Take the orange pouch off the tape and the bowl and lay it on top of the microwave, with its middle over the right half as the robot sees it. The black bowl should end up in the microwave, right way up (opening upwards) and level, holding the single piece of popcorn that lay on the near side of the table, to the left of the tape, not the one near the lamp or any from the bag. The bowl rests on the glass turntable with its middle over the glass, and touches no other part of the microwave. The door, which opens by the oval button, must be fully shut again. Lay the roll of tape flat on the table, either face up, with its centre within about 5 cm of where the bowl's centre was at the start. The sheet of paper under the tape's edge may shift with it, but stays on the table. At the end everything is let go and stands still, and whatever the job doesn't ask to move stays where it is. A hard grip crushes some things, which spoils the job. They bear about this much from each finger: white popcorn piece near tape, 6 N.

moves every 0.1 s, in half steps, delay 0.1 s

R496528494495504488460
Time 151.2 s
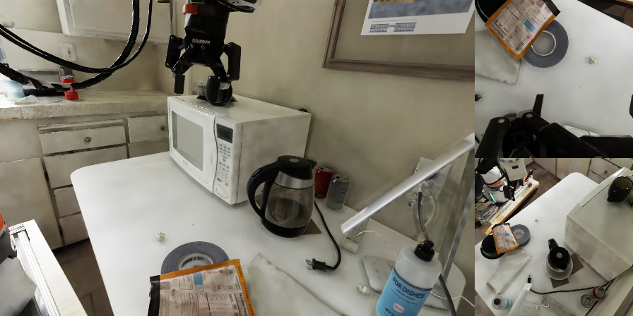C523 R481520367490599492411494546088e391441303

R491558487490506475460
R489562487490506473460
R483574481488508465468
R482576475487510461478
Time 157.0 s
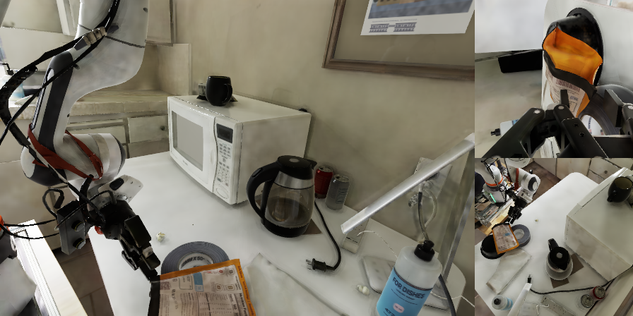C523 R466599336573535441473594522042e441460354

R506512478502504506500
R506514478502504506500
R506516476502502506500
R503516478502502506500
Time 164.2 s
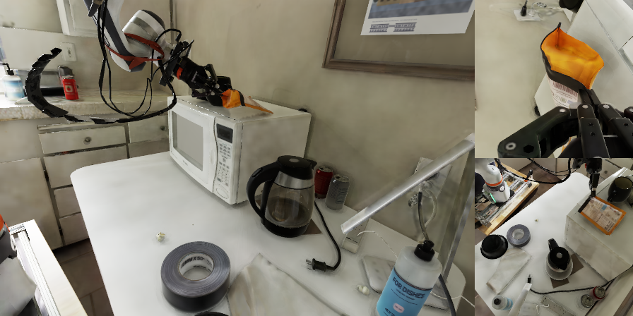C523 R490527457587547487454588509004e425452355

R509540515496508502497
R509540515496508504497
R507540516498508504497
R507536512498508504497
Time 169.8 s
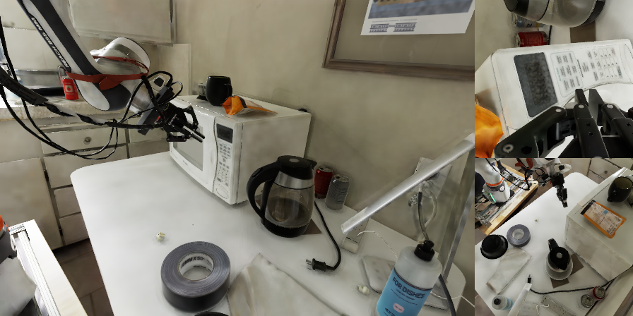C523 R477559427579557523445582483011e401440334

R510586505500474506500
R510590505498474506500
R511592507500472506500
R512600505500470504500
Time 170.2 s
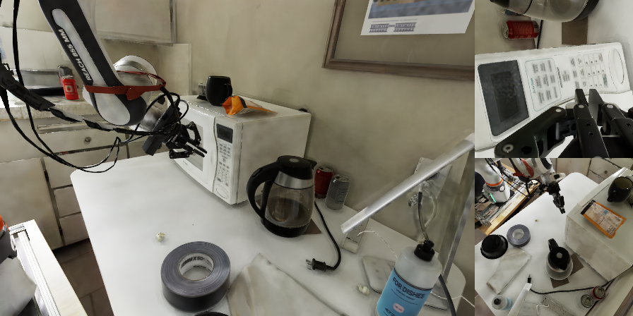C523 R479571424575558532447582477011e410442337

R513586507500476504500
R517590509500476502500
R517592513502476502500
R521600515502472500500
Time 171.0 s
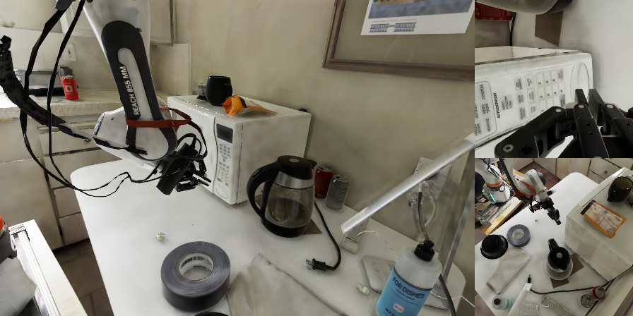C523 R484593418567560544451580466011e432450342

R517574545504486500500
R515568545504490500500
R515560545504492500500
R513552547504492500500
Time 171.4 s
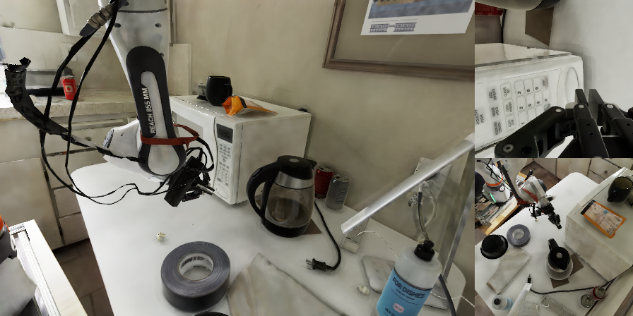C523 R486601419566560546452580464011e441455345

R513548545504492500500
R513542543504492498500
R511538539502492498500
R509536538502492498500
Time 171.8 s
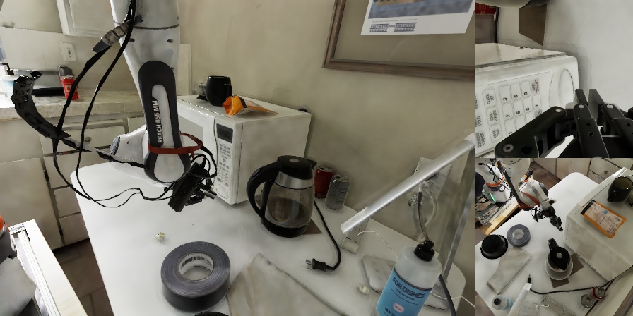C523 R488606422565560546451580465011e446460347

R509534538502492496500
R510534535502492496500
R508530534502490496500
R506526532502490496500
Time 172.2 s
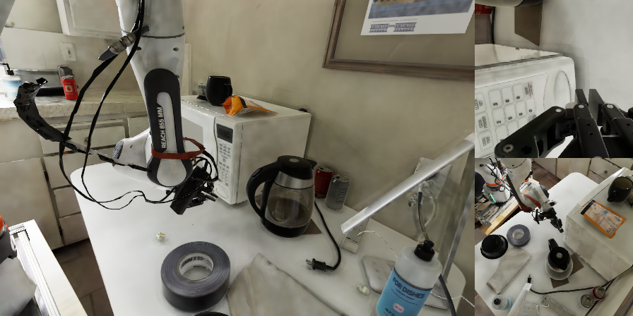C523 R489609423565560546450580466011e448462348

R504520532502490496500
R504516530502492496500
R502514530502492496500
R502512530502492496500
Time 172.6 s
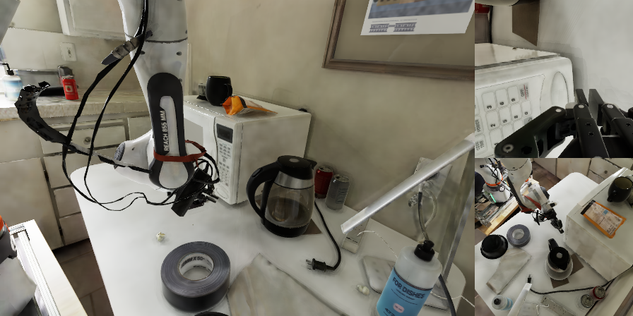C523 R489610423565560547451580465011e450464349

R502514524500492496500
R501512516
R503508508
hold
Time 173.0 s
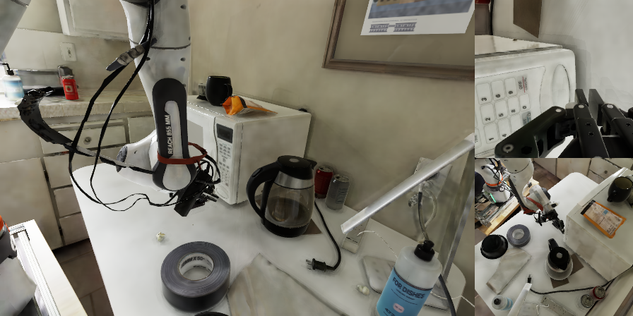C523 R489612426564559549453581465011e451466350

hold
R500494498
R500494498
R498494498
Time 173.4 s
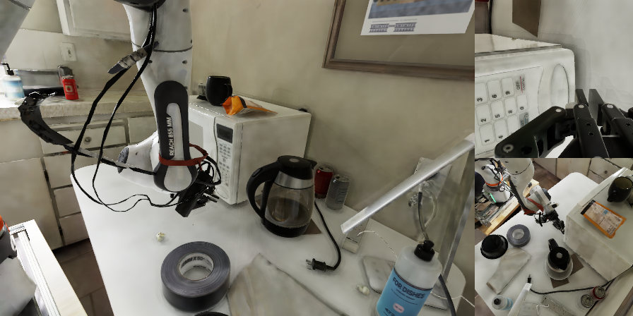C523 R490613427564559549454581464011e452467351

R498494498
R498494498
R498494498
R498494498
R498494498
R498494498
R498494498
R498496496
R496498496
R496498496
hold
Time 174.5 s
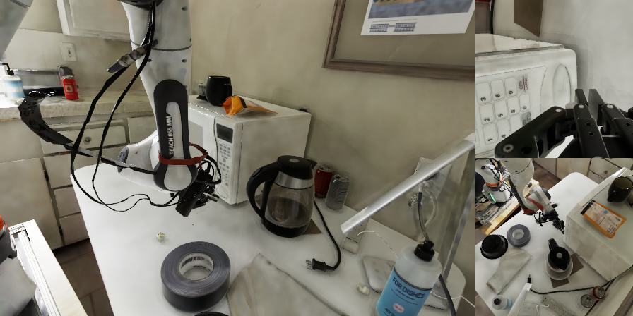C523 R490612427564559549454581464011e452466350

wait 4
R506502504
R510504505
R515504507
R519506511
R523508512
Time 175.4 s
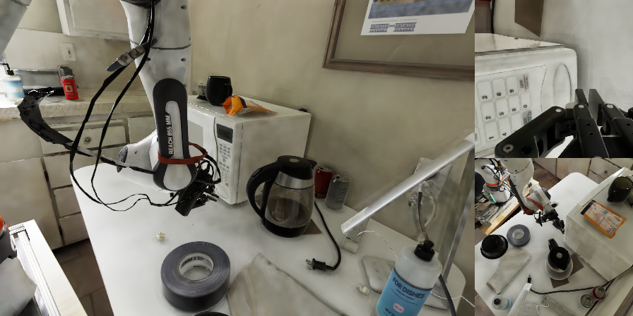C523 R490612427564559550454581464011e451466350

R523510510
R523514510
R523518510
R523520512
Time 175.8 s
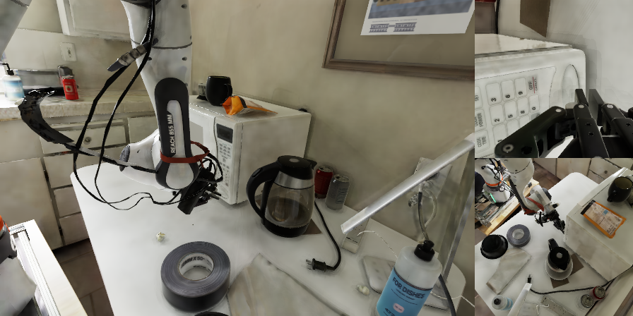C523 R492610428565557550455582465011e451466350

R523522512
R523526514
R525528514
R525528514
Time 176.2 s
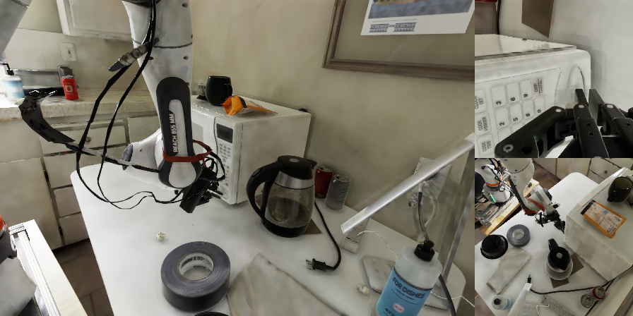C523 R493610429565558550454582465011e451466350

R525528514
R523528512
R523528512
R523526512
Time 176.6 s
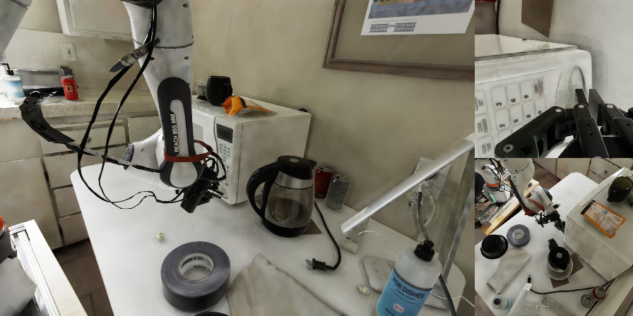C523 R493610429564558550454581465011e452466350

R521524511
R517516511
R511506509
R500500500
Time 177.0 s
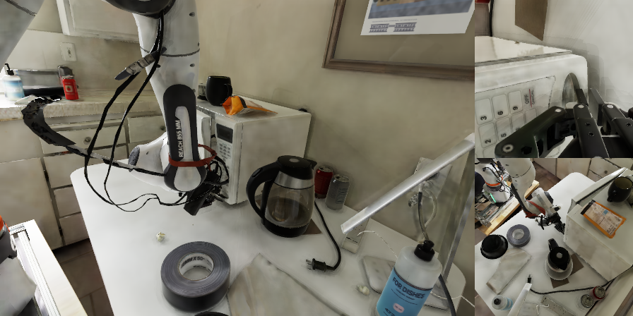C523 R495614430564559549453580463011e454469351

hold
R500498498
hold
hold
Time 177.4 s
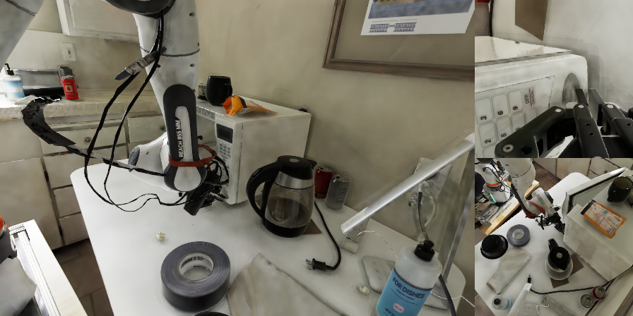C523 R495614430564559549453580463011e454469351

hold
R483490485
R466482472
R453466457500502502500
R440450442500506504500
R443406426503518514500
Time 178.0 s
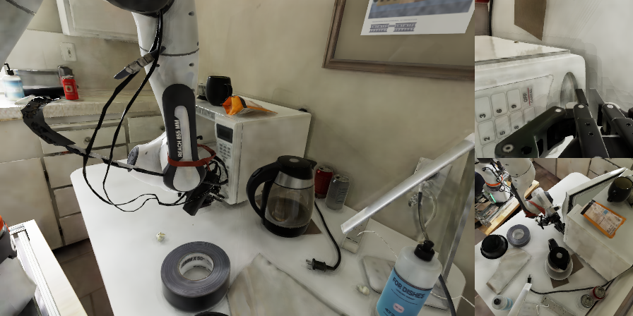C523 R493614429563560549453580463011e453467350

R458362419505528520500
R471370430505524516500
R477356425505528516500
R472356418503534520500
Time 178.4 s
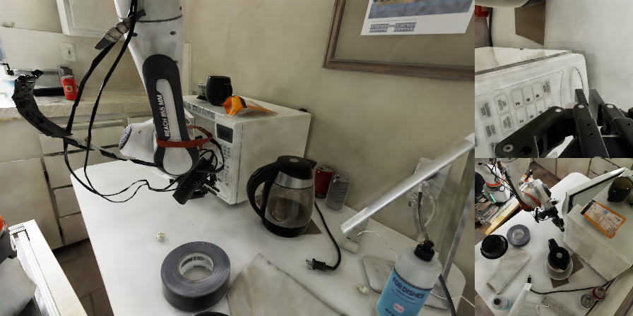C523 R490604424562565544443576467011e445459346

R469350424504540526500
R467342430504542526500
R468354442502538524500
R470392448499530516500
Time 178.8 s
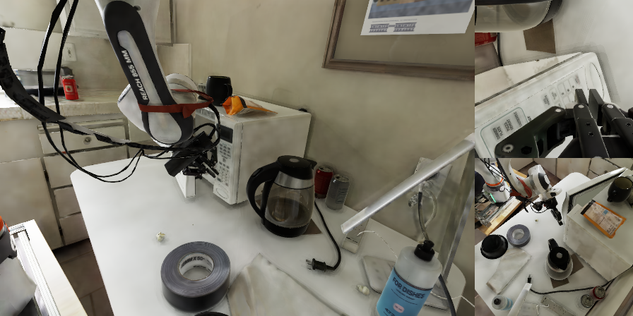C523 R488582420557574535426565482011e427446338

R473418452497526514500
R473442452495522512500
R473452454495522514500
R475452454495522514500
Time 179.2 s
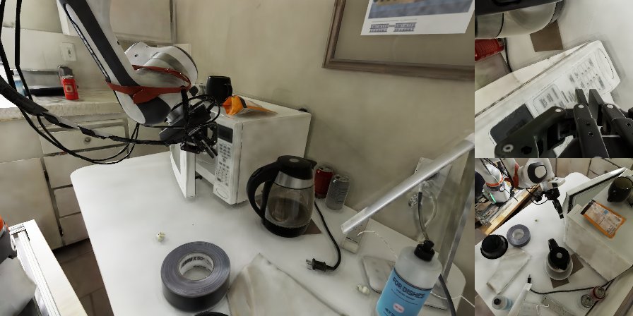C523 R487567421554579530419558492011e413441333

R471432458495528520500
R467418462496534524500
R463432462495528520500e406490440
R457420463492534527500e415492432
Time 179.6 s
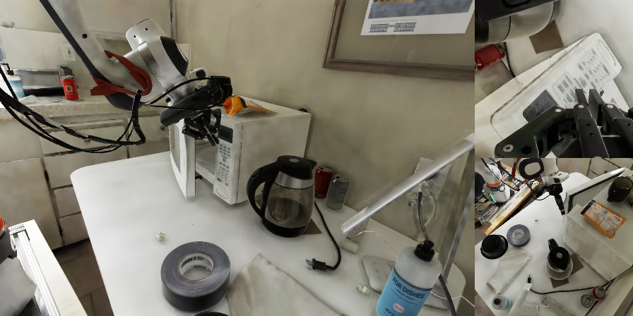C523 R488557422549583526414550502011e405440330

R450410467492538531500
R450402475492540535500
R448414500494538534500
R447434522492536537500
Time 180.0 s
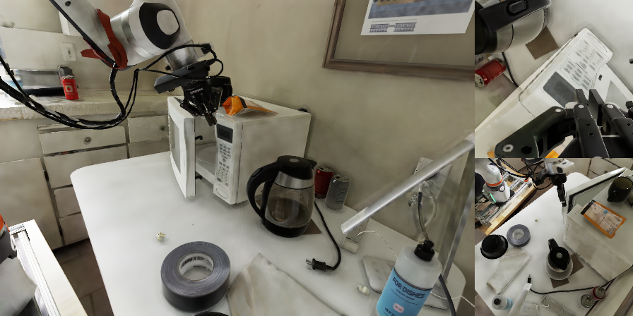C523 R485542424541589518409538518011e398439324

R447470542492530533500
R446500556490526531500
R446524568490524529500
R455532547490520523500
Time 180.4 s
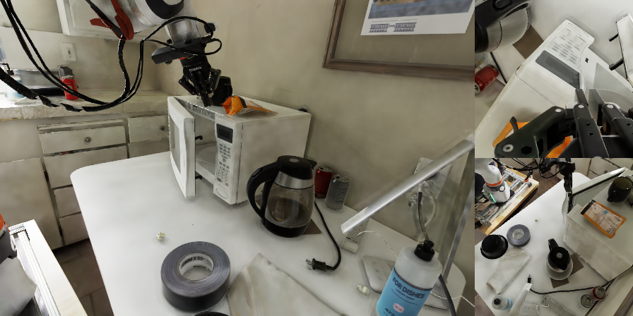C523 R481532431532593515408528528011e398439324

R455532551492518523500
R453528553490520523500
R450524562490522523500
R453520547489518519500
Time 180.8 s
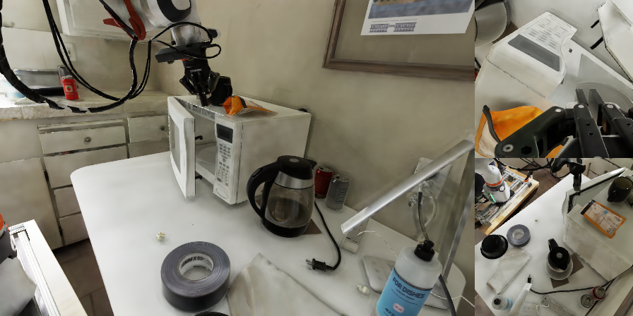C523 R477534443524596512408519533011e407441333

R456536537491516517500
R461546521491514515500
R465552510491514513500
R466552500491512509500
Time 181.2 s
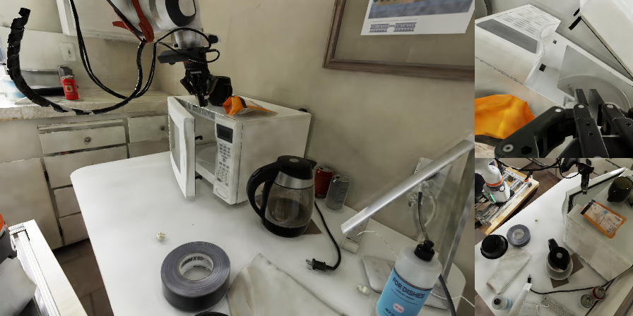C523 R474538452519597511408514537011e412443340

R469546492490510507500
R473538486492508505500
R477532484492508503500
R479530483494508500500
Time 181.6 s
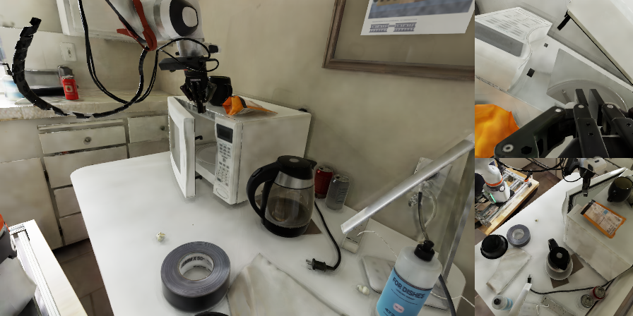C523 R472543454516598509408511538011e416444343

R479528483494506500500
R479530483494506498500
R481528481494506498500
R481522481494506498500
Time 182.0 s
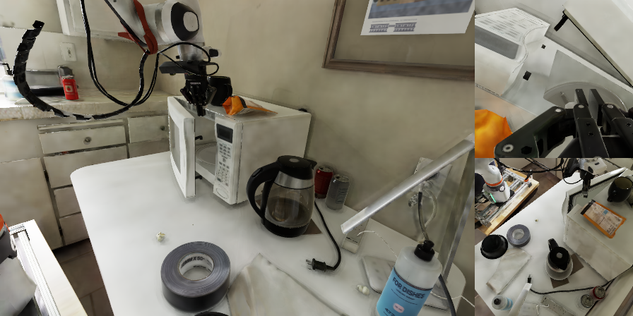C523 R472546455515598509408511538011e417445344

R481518479494506498500
R480514477494506498500
R480512477494506498500
R480510477494506498500
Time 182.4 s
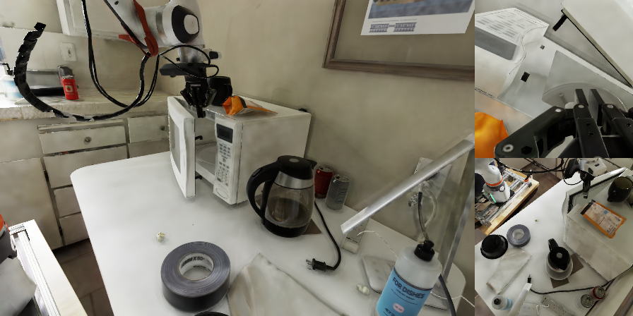C523 R472547455515598509408510538011e417445345

R480510477494506498500
R482510477494506498500
R486508477496504498500
R493502478
